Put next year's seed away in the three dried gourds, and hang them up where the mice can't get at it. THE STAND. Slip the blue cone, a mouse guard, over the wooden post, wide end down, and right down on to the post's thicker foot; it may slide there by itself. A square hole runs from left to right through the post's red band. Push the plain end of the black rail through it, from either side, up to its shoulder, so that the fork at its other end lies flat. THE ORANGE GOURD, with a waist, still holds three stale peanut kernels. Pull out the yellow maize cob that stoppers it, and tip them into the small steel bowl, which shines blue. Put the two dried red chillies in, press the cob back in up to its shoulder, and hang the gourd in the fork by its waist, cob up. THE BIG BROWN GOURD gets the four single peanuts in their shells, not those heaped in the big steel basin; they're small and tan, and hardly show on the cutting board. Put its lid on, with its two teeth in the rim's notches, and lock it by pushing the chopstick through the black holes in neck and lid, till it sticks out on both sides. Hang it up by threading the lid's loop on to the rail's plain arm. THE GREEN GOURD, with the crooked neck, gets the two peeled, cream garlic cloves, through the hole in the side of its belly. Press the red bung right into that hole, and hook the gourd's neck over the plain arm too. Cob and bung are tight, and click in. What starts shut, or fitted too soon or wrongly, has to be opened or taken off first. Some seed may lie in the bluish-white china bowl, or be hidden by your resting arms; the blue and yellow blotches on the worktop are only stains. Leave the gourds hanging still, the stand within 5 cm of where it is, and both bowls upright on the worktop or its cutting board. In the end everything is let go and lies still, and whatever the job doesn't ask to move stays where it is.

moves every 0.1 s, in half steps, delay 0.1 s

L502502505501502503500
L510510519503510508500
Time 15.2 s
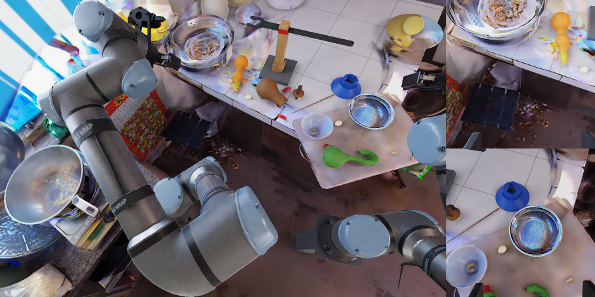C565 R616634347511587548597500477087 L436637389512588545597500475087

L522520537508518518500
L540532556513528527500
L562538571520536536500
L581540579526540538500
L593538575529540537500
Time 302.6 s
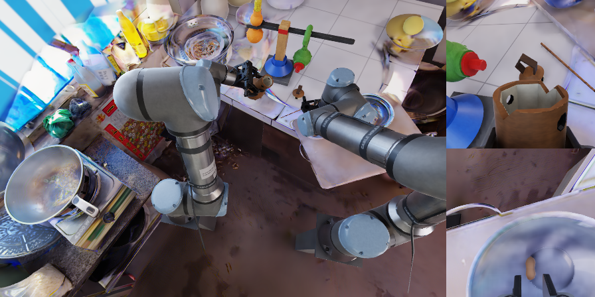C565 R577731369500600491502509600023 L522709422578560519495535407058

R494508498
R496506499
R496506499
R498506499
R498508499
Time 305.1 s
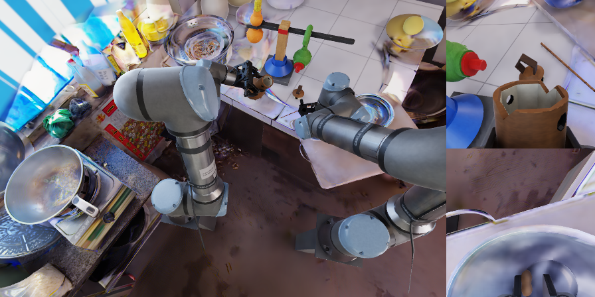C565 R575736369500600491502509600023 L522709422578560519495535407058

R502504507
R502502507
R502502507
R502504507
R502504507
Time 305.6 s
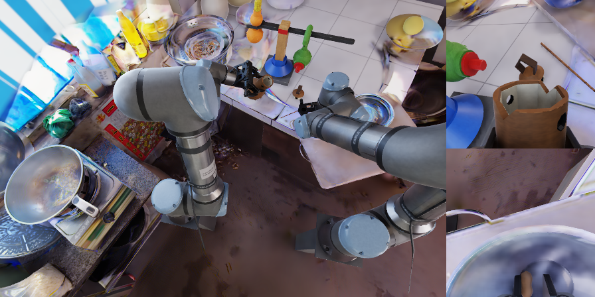C565 R575737370500600491502509600023 L522709422578560519495535407058

R502504507
R501504509
R502502507
R500502504
hold
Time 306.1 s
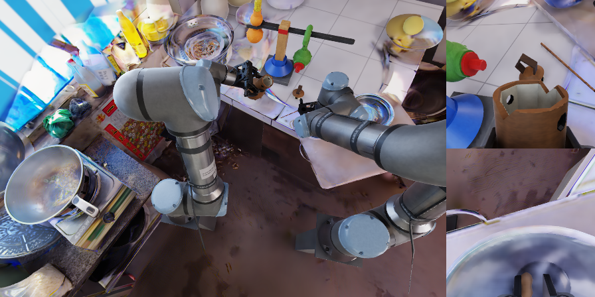C565 R575737371500600491502509600023 L522709422578560519495535407058

hold
R500500500
hold
R500498500
hold
R500498500500500500478
R500496500500500500478
R500496500500500500478
hold
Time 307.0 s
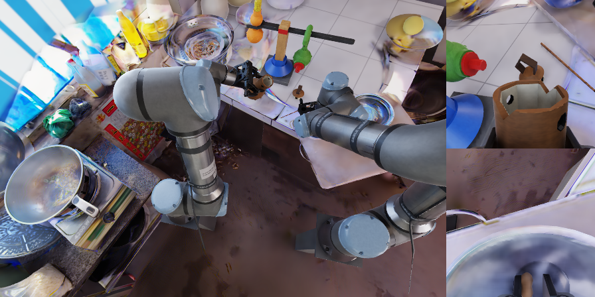C565 R575737371500600491502509600011 L522709422578560519495535407058

R496450505502500501490
R489406511503502503490
R466374532511504511490
R441358552519508518490
R421352570525510525490
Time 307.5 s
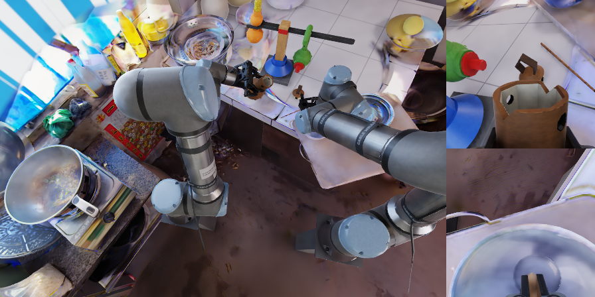C565 R574728373498600492502508600011 L522709422578560519495535407058

R434388560522508521490
R427388566523510524490
R424388569525510525490
R416380577528512526490
R433404562522508521490
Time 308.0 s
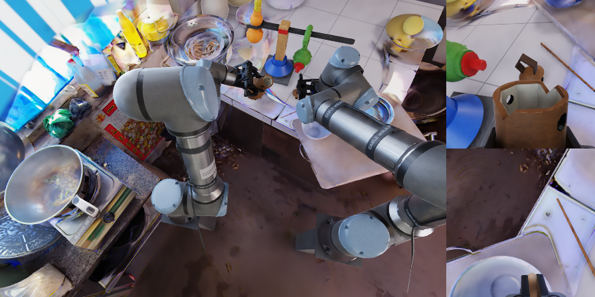C565 R563710382486599505507496600011 L522709422578560519495535407058

R454432542516506515490
R472462523510504508490
R485480511505502504490
R493490506
R497496503
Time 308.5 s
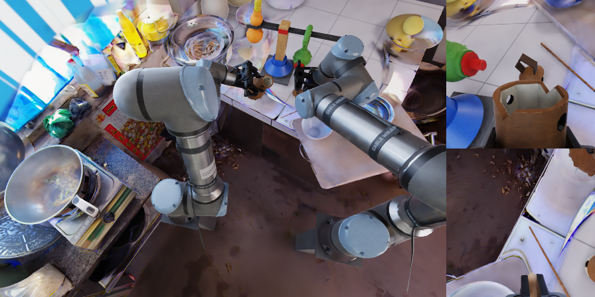C565 R556700388480597513511489599011 L522709422578560519495535407058

hold
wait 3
R484498519503500503490
R437488568512504509490
R378476626521508519490
R323464669530512527490
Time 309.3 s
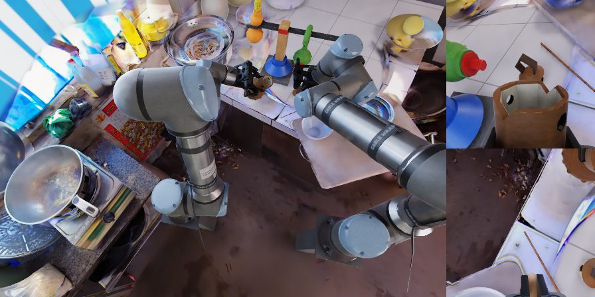C565 R552699393477596517512486598011 L522709422578560519495535407058

R347470645525510525490
R335468642526512527490
R362476612521508523490
R399482579515506517490
R436490550509504510490
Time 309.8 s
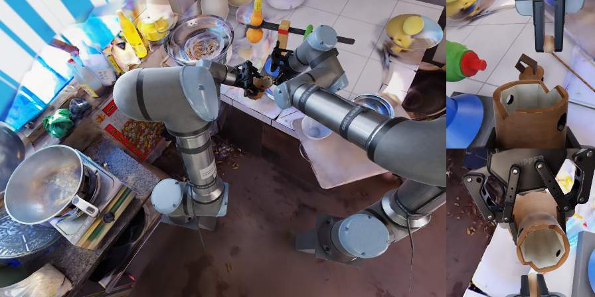C565 R528694415466589531520475595011 L522709422578560519495535407058

R464496527504502506490
R482500512
R491502507
R497502503
hold
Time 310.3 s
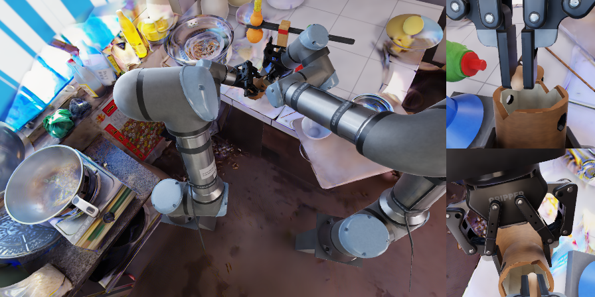C565 R524693418464587533522473594011 L522709422578560519495535407058

hold
hold
hold
R503500499500500500514
R503500499500500500512
R503500499500500500512
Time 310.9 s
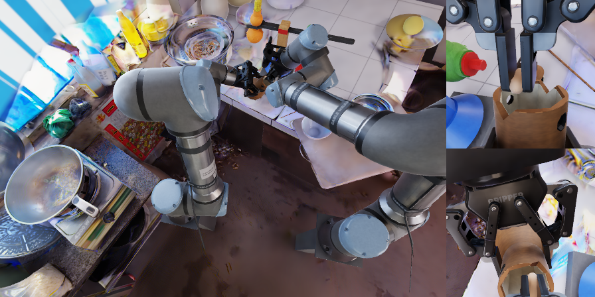C565 R524693418464587533522474594011 L522709422578560519495535407058

R503500499500500500512
R501458498500500500519
R500416500500500500516
R500418500500500500516
R499430502500500500516
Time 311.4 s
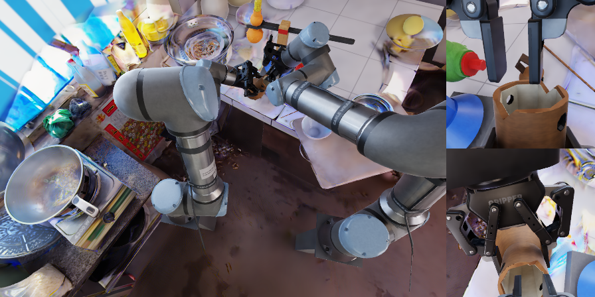C565 R524690418464588533522474594029 L522709422578560519495535407058

R499456502
R499476502
R499486502
R497492501
R498496499
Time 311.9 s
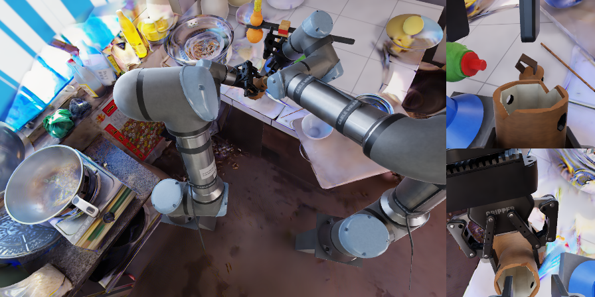C565 R524683418464588532522474594038 L522709422578560519495535407058

hold
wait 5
R504504501501498498500
R509508505502494494500
R515516510502488490500
R527526515504480484500
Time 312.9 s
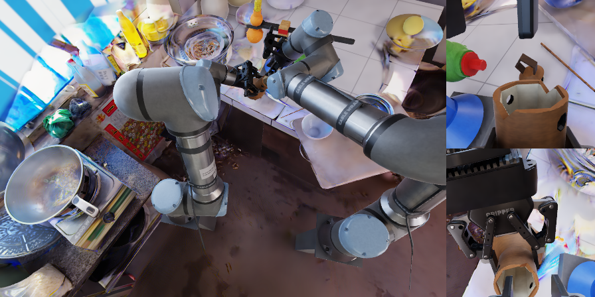C565 R524683418465588533521473594038 L522709422578560519495535407058

R539536522504472478500
R550544526505464472500
R561554530505454465500
R571560534504446463500
R579566535503440460500
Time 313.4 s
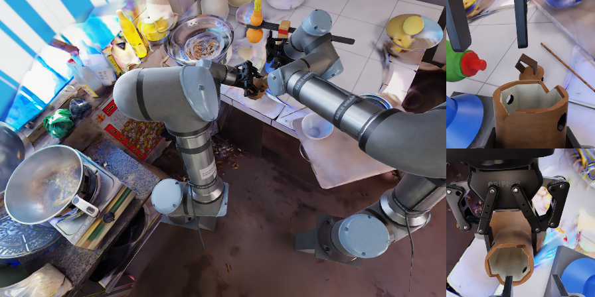C565 R530689421471591529499469595038 L522709422578560519495535407058

R585570535500434457500
R590574533498430456500
R595576531495426457500
R597576527493424458500
R598574523491424462500
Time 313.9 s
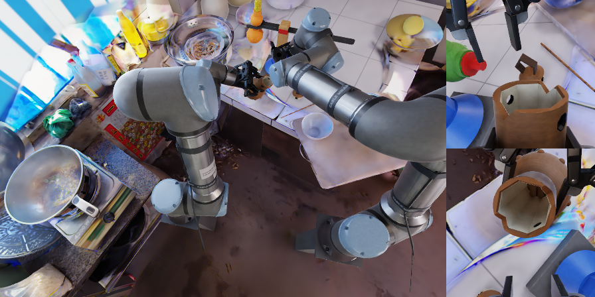C565 R543700426484596521459474588038 L522709422578560519495535407058

R598572519488424465500
R597568516487426467500
R591564514486430471500
R584558509484434475500
R576550508485440479500
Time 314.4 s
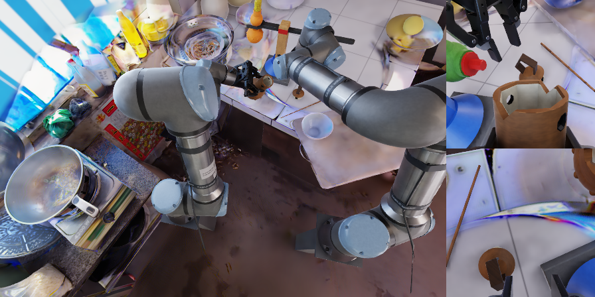C565 R557710429495599511426489566038 L522709422578560519495535407058

R566544506485448483500
R554534504488458487500
R540526503491470490500
R525516501494482493500
R516510502497490497500
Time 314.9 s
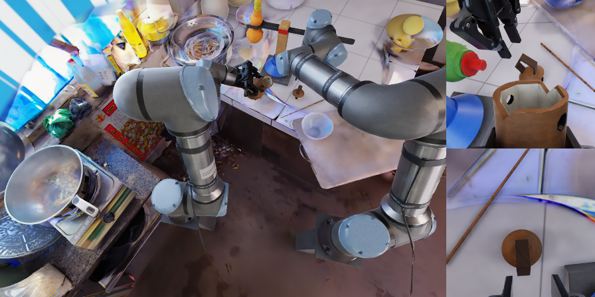C565 R565715429500600504413498548038 L522709422578560519495535407058

R510506502
R506502500
R504502501
hold
hold
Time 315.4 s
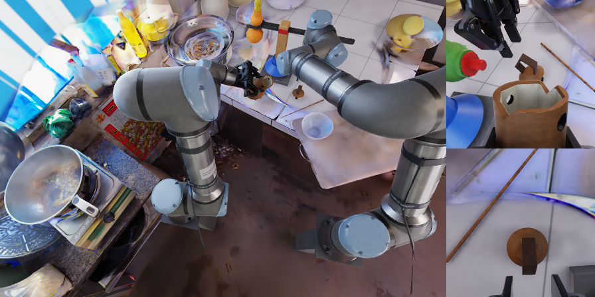C565 R566716429501600503411500546038 L522709422578560519495535407058

R500512496
R497522490
R494532487
R492540482
R491544486
R492546488
R493544491
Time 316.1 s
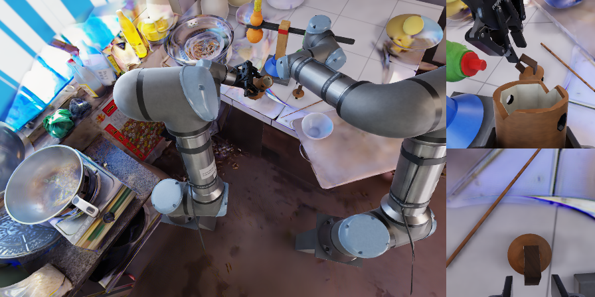C565 R566721428501600503411500546038 L522709422578560519495535407058

R496538494
R497532497
R497524497
R496516499
R496510499
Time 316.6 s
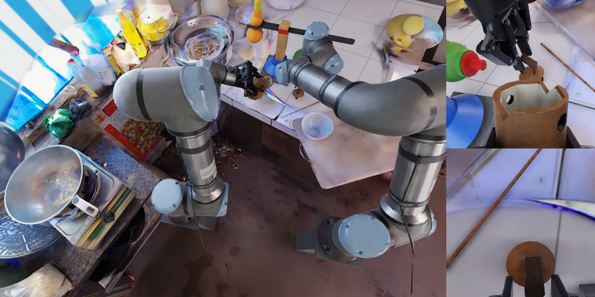C565 R566726427501600503411500546038 L522709422578560519495535407058

R496506499
R497502497498500499462
R497500497498500499462
R499500497498500499462
hold
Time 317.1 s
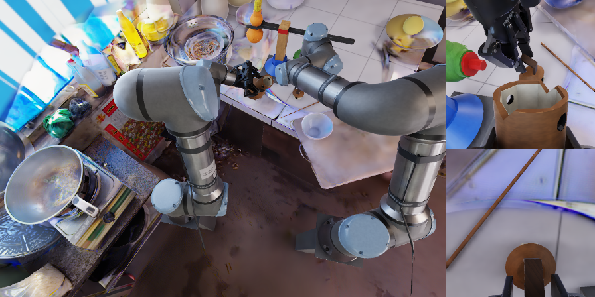C565 R566727427502600503411500546031 L522709422578560519495535407058

R499498502500500500476
R499498502502500501483
R489454496502500505483
R478410491505502508483
R451372477512506520490
R427350467514510529490
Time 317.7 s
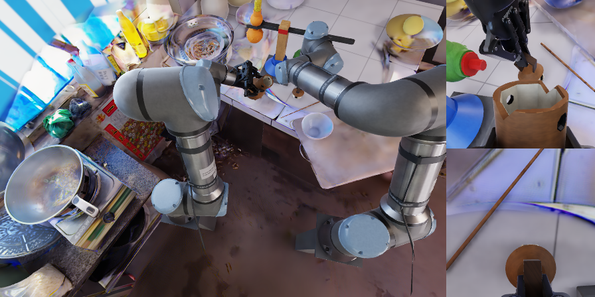C565 R564721426500600504411498546017 L522709422578560519495535407058

R410342456519512535490
R426380463514510529490
R419378460517510533490
R416376457519512535490
R405364452520512538490
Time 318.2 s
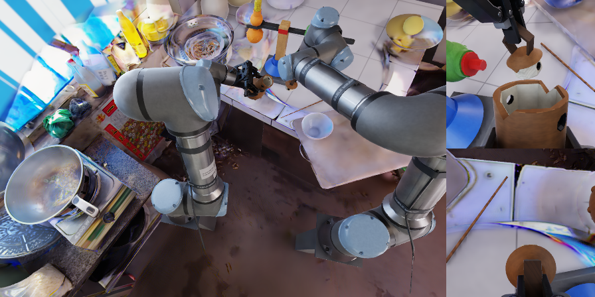C565 R552701421484598513416480550017 L522709422578560519495535407058

R410374454520514538490
R418390457518512537490
R438420467516510532490
R456446476512508524490
R470466484510506519490
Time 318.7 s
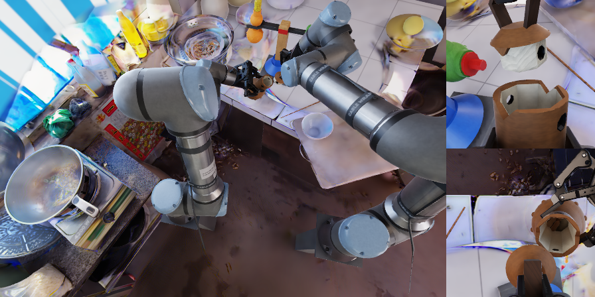C565 R540685416469592522424462552017 L522709422578560519495535407058

R479480488508504514490
R484486492506504511490
R486490492505504510490
R490492494505502508490
R490494494505502508490
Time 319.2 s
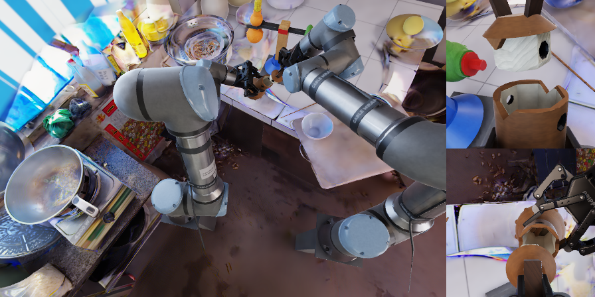C565 R537682414463589527428454553017 L522709422578560519495535407058

R491496495503502508490
R491496495503502508490
R491498495503502508490
R493498495505502508490
R493498495505504508490
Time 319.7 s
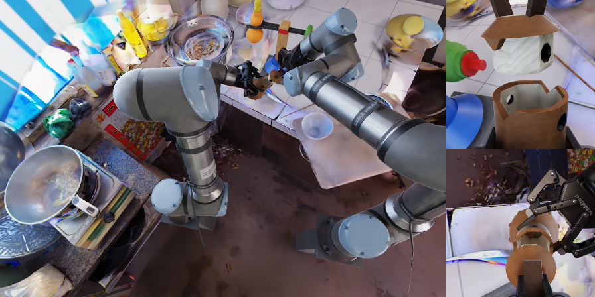C565 R535682413460587529431450553017 L522709422578560519495535407058

R493498495505504508490
R493498495505504508490
R493498495505502510490
R493498495503502510490
R493498495503502508490
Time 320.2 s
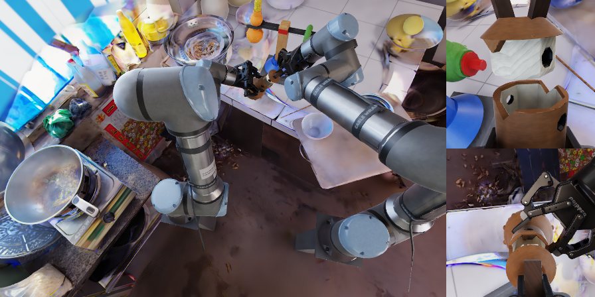C565 R534682413456584532434446552017 L522709422578560519495535407058

R495498496503502508490
R497498497
R499498497
hold
hold
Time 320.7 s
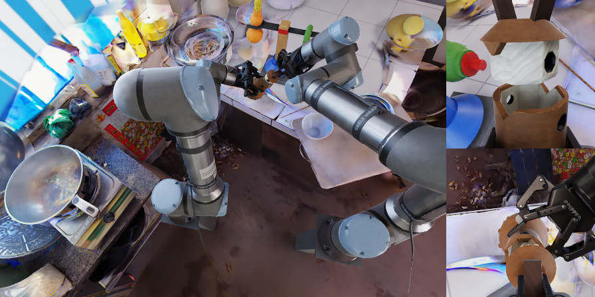C565 R533681412454582533436443552017 L522709422578560519495535407058

hold
hold
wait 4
R498508499500502496490
R498516499498504493490
R498516499498504493490
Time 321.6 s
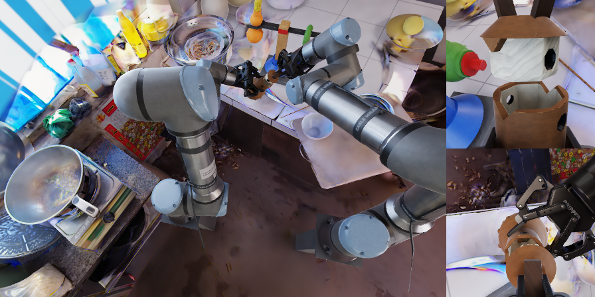C565 R533681412454582534437443552017 L522709422578560519495535407058

R494520500498504495490
R490520503
R488522504
R489522506
R489522506
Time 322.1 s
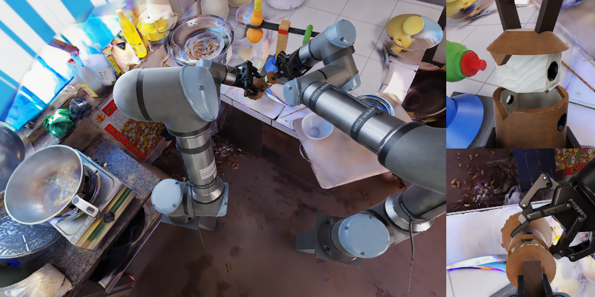C565 R532684413456583534436445554017 L522709422578560519495535407058

R489520506
R489520506
R490518505
R490518505
R492516505
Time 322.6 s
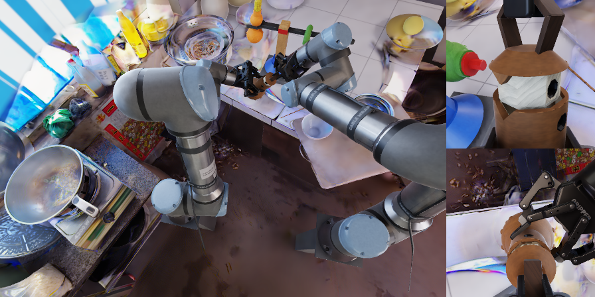C565 R531686413456583534436445554017 L522709422578560519495535407058

R492514503
R492514503
R494512504
R494512504
R494510504
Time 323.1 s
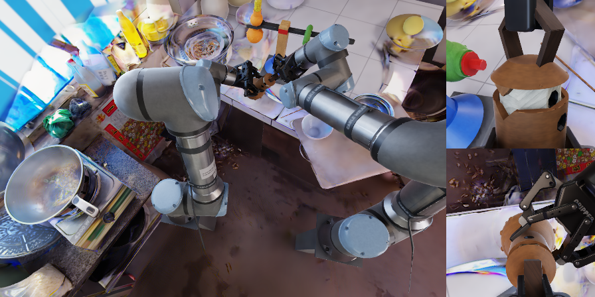C565 R530688414456583534436445554017 L522709422578560519495535407058

R494510504
R494510504
R494510504
R494510504
R495510502
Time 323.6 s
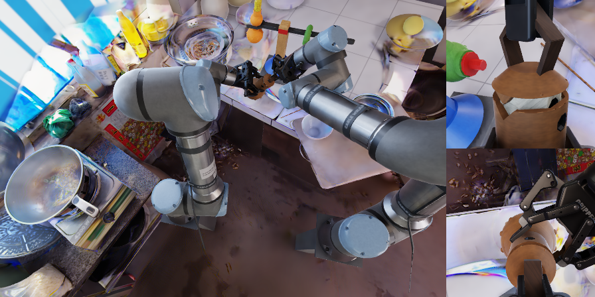C565 R530689414456583534436445554017 L522709422578560519495535407058

R495508502
R495508502
R495508502
R495508502
R496506500
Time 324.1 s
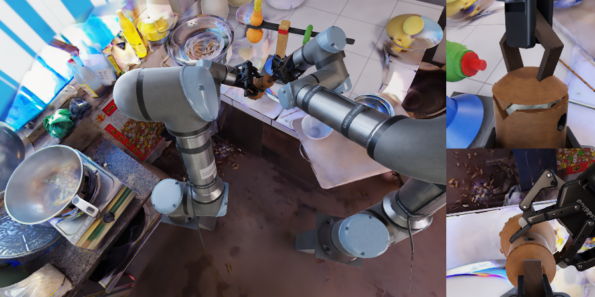C565 R529690415456583534436445554017 L522709422578560519495535407058

R497506501
R497504501
R497504501
hold
hold
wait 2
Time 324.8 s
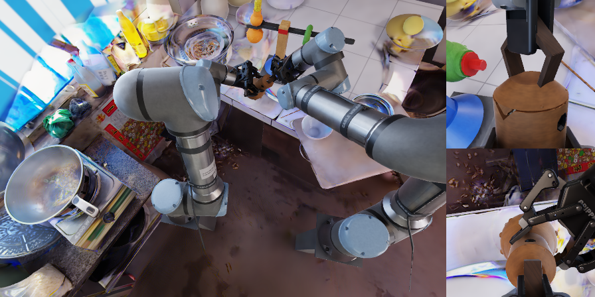C565 R529691415456583534436445554017 L522709422578560519495535407058

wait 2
R500498500500500500521
R500498500500500500521
R500498500500500500521
R502498501500500500521
R518456486500500500493
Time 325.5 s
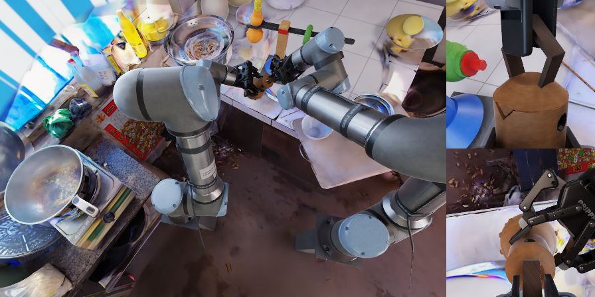C565 R529691415456583534436445554032 L522709422578560519495535407058

R536414473500500500480
R558390471495506496481
R575380473490510492481
R562410479490510492494
R546438488491508495500
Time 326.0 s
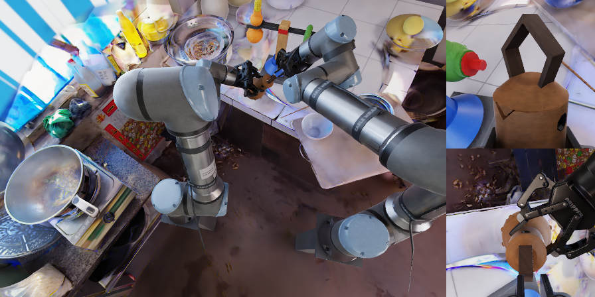C565 R534680412458585533436447556018 L522709422578560519495535407058

R529466492495504496500
R515482495
R509492499
R504496500
hold
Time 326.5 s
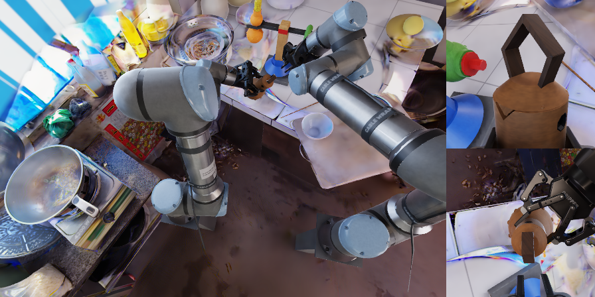C565 R539674411461587531437450559018 L522709422578560519495535407058

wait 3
R511538504493508497500
R545632511472528485500
R594748506448552467500
R588732504452548469500
R622794483440560455500
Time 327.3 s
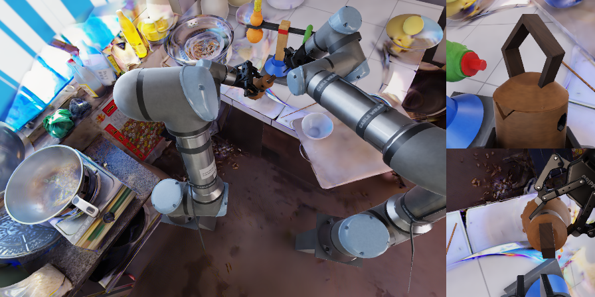C565 R545690412471593525442463572018 L522709422578560519495535407058

R596722479454544465500
R613744462450550457500
R605710457457542462500
R581658463468532471500
R554604472479520481500
